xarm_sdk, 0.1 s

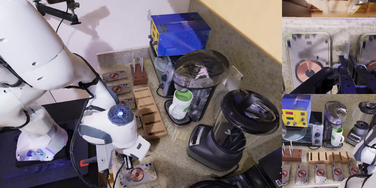R 333 -175 18, 0 0 -100, -1 100 0, 8. Camera 324 -455 749, 15 65 -75, 97 -23 0
arm.set_servo_cartesian([333.3, -175.0, 17.8, 179.8, -0.2, -179.2])
arm.set_gripper_position(83)

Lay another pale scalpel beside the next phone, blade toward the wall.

arm.set_servo_cartesian([335.8, -175.1, 16.2, 179.8, -0.2, -178.9])
arm.set_gripper_position(1)
